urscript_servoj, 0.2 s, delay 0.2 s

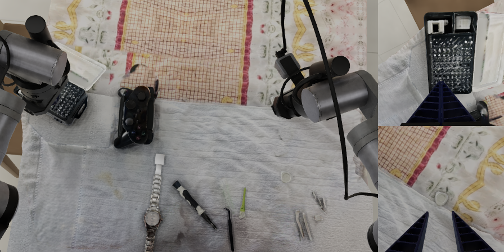R joints -67 -44 62 -57 -78 55 -98, 545 -203 59, 33 22 -92, 56 -83 0, 43. L joints -55 43 -27 -57 47 89 10, 484 347 79, 7 16 -98, 92 -40 0, 3. Camera 147 -8 1104, 29 3 -96, 10 -100 0
servoj([-1.1692, -0.7658, 1.0734, -0.9920, -1.3675, 0.9572, -1.7189]) # right
rq_move(150) # right
servoj([-0.9679, 0.7434, -0.4772, -0.9895, 0.8128, 1.5597, 0.1812]) # left
rq_move(248) # left

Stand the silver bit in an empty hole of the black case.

rq_move(148) # right
servoj([-0.9679, 0.7344, -0.4827, -0.9578, 0.8083, 1.5377, 0.1938]) # left
rq_move(255) # left
